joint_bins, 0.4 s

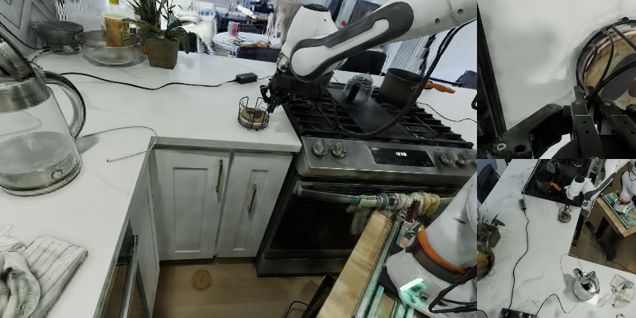R joints -3 6 -4 -121 -6 142 40, 620 -86 64, 22 -10 -97, 66 74 8, 5. Camera 211 625 451, 46 -64 -62, -73 -66 14

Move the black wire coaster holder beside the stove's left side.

129 128 127 128 128 128 128 0
